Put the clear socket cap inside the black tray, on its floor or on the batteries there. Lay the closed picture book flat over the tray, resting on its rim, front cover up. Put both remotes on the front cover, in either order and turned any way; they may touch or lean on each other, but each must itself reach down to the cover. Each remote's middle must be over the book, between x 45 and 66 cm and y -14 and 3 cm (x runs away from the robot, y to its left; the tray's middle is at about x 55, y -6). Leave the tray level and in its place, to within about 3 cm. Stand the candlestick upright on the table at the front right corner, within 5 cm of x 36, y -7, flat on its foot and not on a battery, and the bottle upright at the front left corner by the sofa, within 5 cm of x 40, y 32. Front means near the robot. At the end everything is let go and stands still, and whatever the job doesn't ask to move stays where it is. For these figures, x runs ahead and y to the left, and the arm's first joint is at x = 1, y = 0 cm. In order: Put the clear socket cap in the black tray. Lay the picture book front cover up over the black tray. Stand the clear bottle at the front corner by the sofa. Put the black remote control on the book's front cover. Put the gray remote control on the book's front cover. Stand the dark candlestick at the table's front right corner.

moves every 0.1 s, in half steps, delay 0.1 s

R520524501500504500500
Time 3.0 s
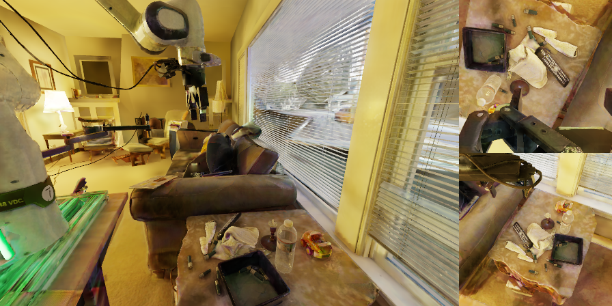C516 R476517408507600499452505588089e382411341

R538546501501508502500
R556568504501510502500
R555562502500510500500
R562566504500512500494
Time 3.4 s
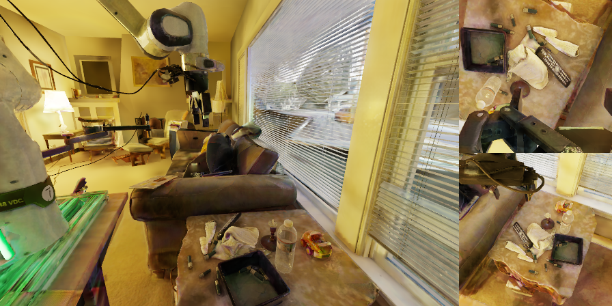C516 R479523408506600499454504589089e386411342

R569564509500512500494
R576568511500514500495
R567556510500512500500
R567560510500512500500
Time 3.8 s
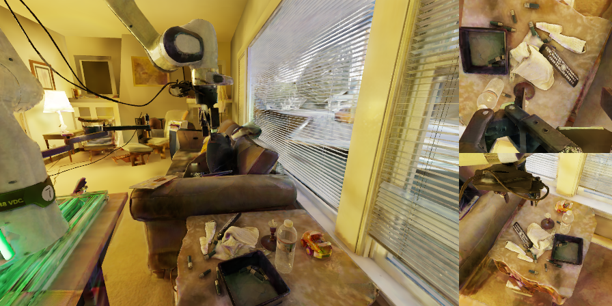C516 R486532408505600499458503591082e397412347

R570564510502512499500
R576570511502514499500
R566558509502512499500
R569562509500512500494
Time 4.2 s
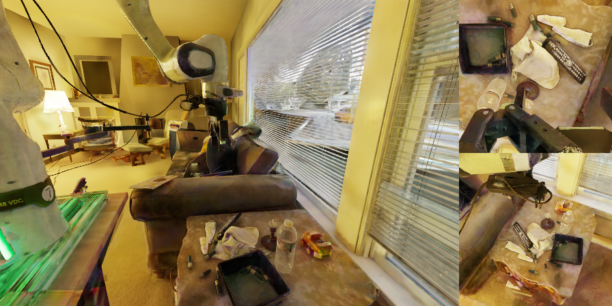C516 R494542408505600499462503593082e408414350

R572564509500512500494
R579570511500514500495
R567560510502512499500
R570564510502512499500
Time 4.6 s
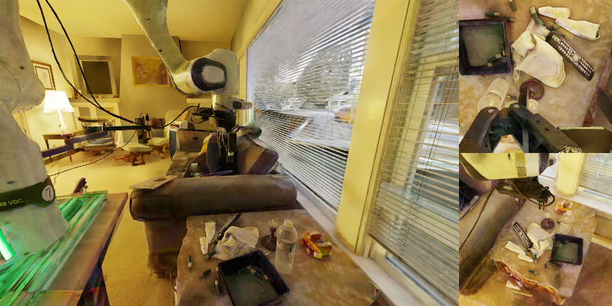C516 R501551409503600499467502594076e419418353

R570568510502514499500
R577572509502514499500
R566560509502512499500
R569564509500512500493
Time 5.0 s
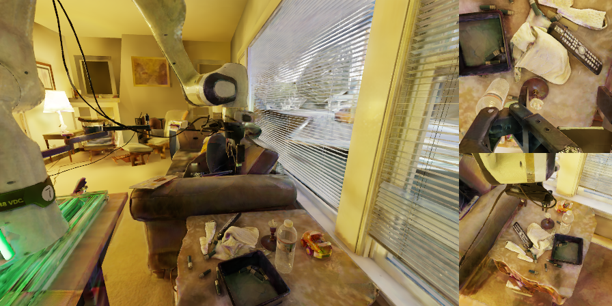C516 R509560409502600499472501596076e429424356

R572568509499512498493
R577574509500514497495
R569562509500512497500
R569566509500512497500
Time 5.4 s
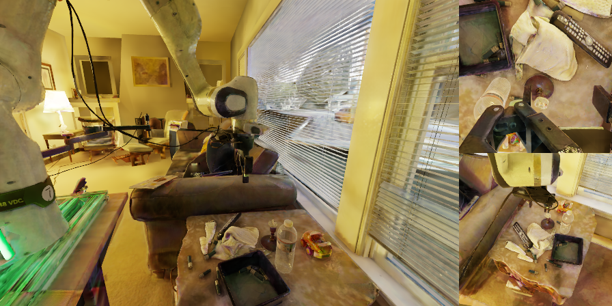C516 R516569410501600499477501597069e438431359

R573568511500512497500
R579574511500514497500
R567562510500510497500
R570566510499512498494
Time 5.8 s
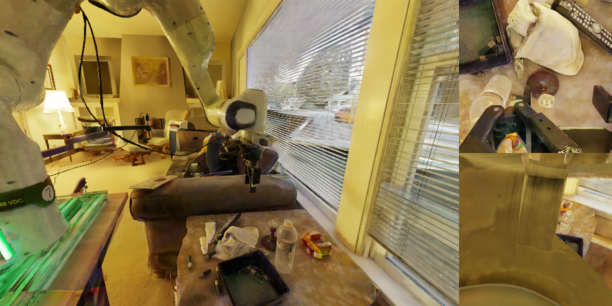C516 R524579410500600500482500598069e446440361

R573570511499512498494
R576572511499514498495
R566564509499512498500
R558558508500510500500
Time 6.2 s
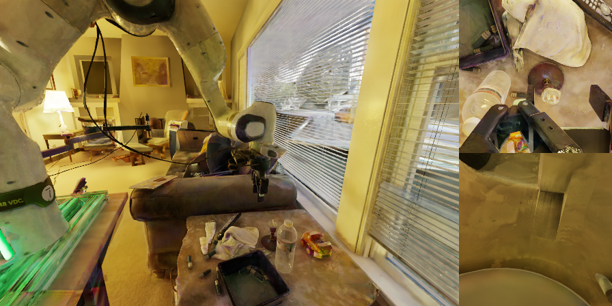C516 R532588411500600500486500599063e453449363

R552550508498510501500
R546542507498510501500
R542536506498510501500
R534530505498508501500
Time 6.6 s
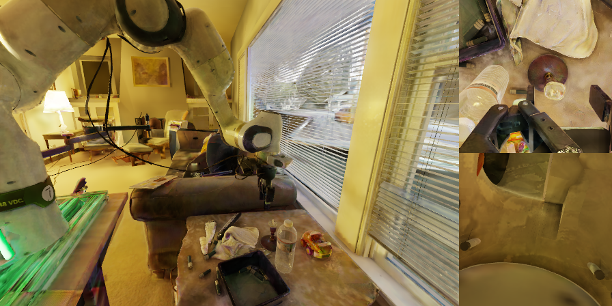C516 R538596411501600501489500599063e457457365

R527524503498508501500
R523518502497508503500
R520516501497508503500
R520514501498508504500
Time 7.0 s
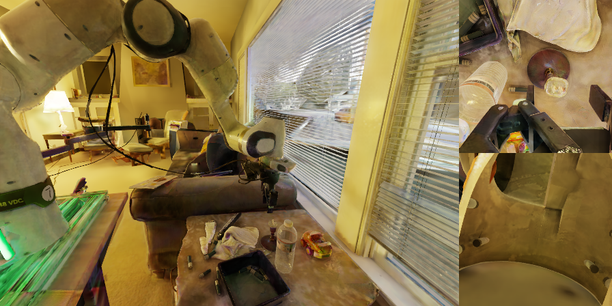C516 R542600412501600501491499600063e459462366

R520516501498508504500
R517512501498506504500
R511508501497506503500
R507504499
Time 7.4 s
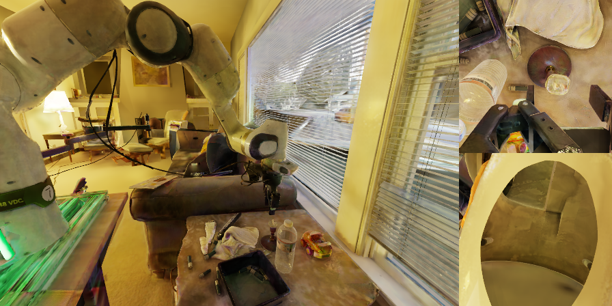C516 R544601412501600501492499600063e460465366

R504502499
hold
hold
hold
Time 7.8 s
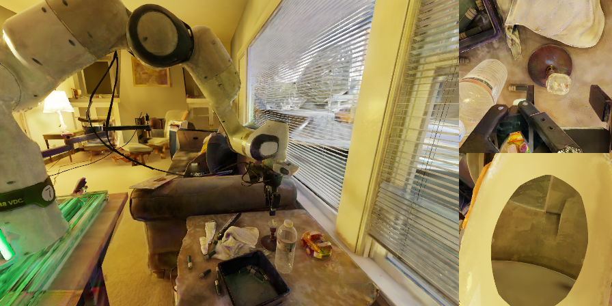C516 R544602412500600500493500600063e460466366

hold
hold
hold
hold
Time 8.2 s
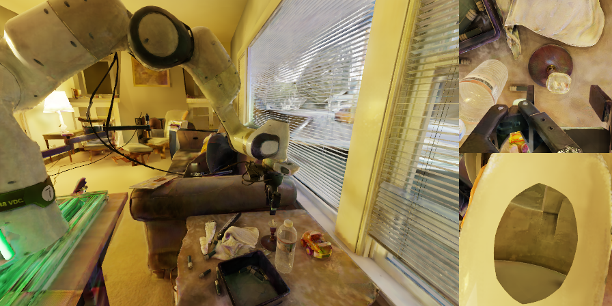C516 R545602412500600499495501600063e460467367

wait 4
R512510508503510500500
R526522514503522500500
R529546515500524500500
R526562514500518500500
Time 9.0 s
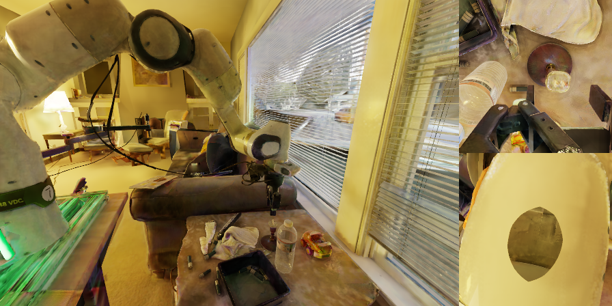C516 R546603413499600500501500600063e461469367

R521566511500512500500
R515562508500506500500
R512550505
R511540504
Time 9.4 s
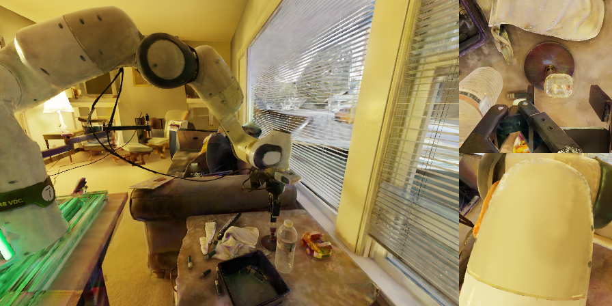C516 R547612414499600500507500600063e462477369

R511532504
R508526503
R508522503
R507522502
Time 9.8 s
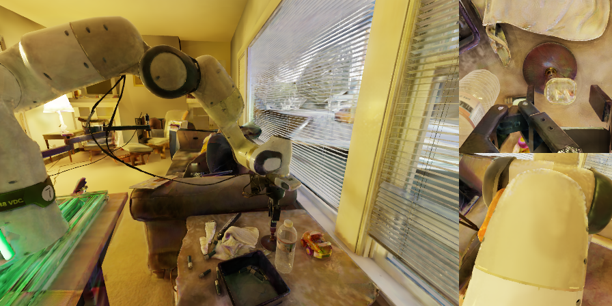C516 R548617414498600500507500600063e463482370

R507522502
R507520502
R506514500500502497494
R506508500500502497494
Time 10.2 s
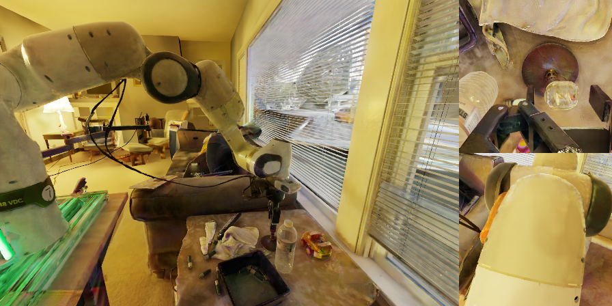C516 R548619414498600500507500600062e463485370

R506504500500502497495
R507502502
R507500502
R506502500
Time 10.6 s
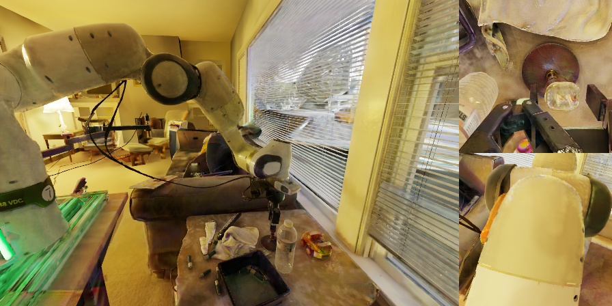C516 R548620414499600500508500600057e463485370

R504502502
R503502500
hold
hold
R501500502502500499494
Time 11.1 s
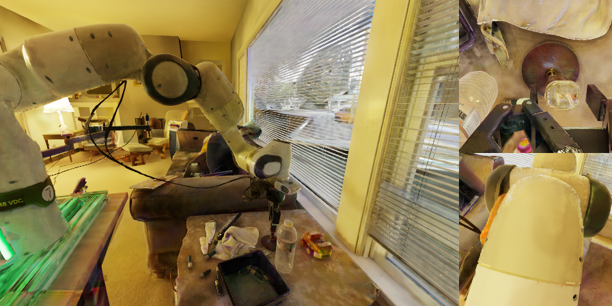C516 R549620414499600500508500600057e463486370

R501500502500500500494
hold
hold
hold
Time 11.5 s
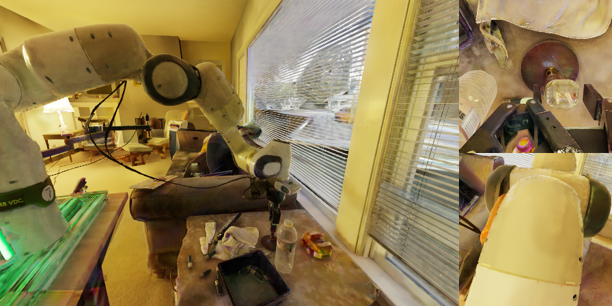C516 R549620414500600500508500600050e463486370

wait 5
R499500498500500500460
R499500498500500500460
R499500498500500500460
R499500498500500500463
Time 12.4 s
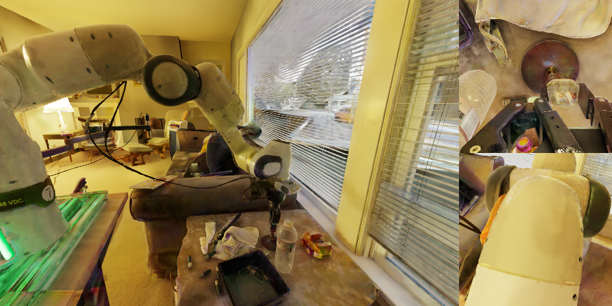C516 R549620414500600500508500600036e463486370

R497500500500498500465
R497500500500498500465
R497500500500498500465
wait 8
R492456494500488500490
R488412489500478500490
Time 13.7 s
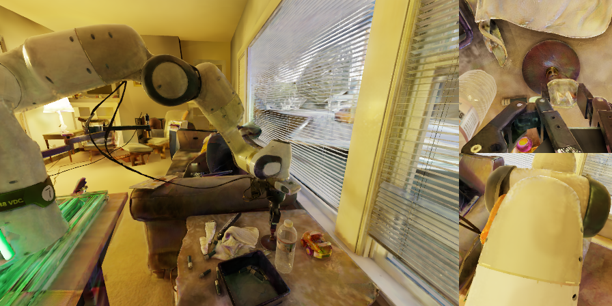C516 R549620414500600500507500600035e463485370

R468402470500472500490
R448404453500470500490
R429422437501470502490
R417448426501472502490
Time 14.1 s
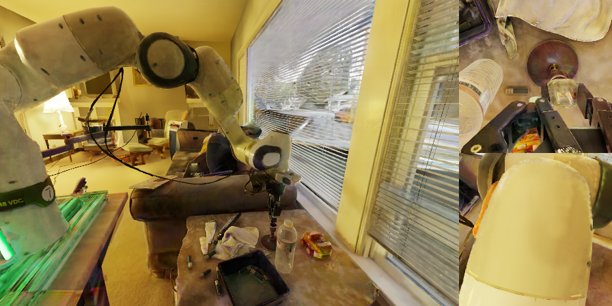C516 R547610412500600499495501600035e462475368

R410464422501474502490
R410472422501474502490
R431476446501482502490
R440476444503482500490
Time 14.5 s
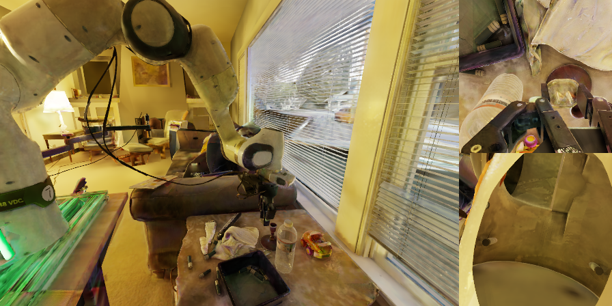C516 R536608401499600499483501599035e460463363

R446478438502480499490
R444480427503476497490
R458480443503482497490
R466482437503480497490
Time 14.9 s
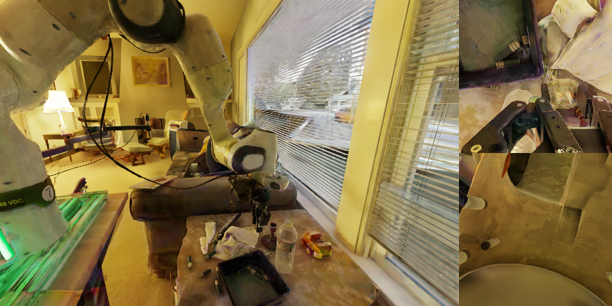C516 R529608392499600499475501597035e459457359

R470484433503478497490
R471488422502476499490
R480488441502482499490
R484492437503482497490
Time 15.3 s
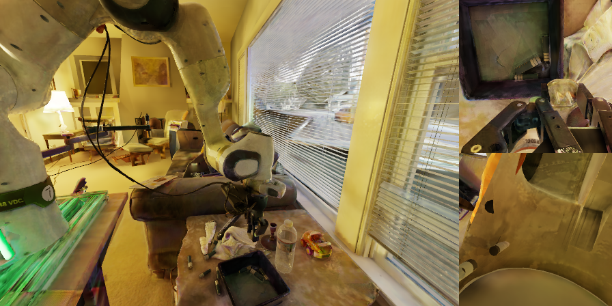C516 R524609381499600499466501594035e459454353

R490496434503480497490
R491500423503476497490
R495498443503482497490
R498512446503484497490
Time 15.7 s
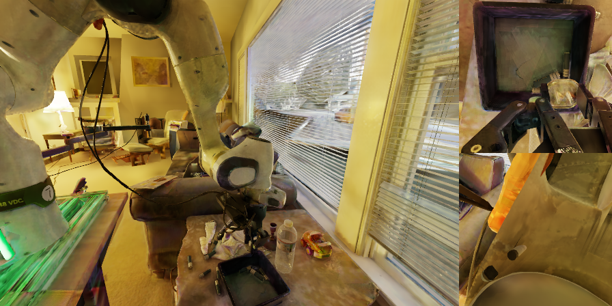C516 R521610370498600498458501591035e459453348

R499530450503482497490
R499546448503480497490
R504570459503486497490
R508588469503492497490
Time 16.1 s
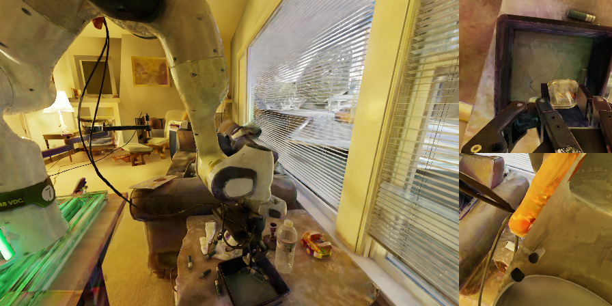C516 R519614361498600499451500587035e461455343

R514594485502494496490
R523576496503496495490
R528568502503496495490
R531558502500496494490
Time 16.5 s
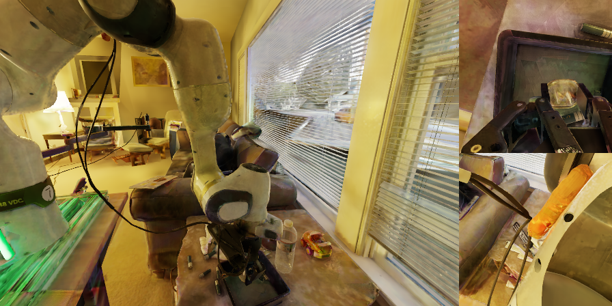C516 R516626358497600500450499586035e464463342

R531552502500496494490
R531546502500496494490
R530540503500496494490
R528534502
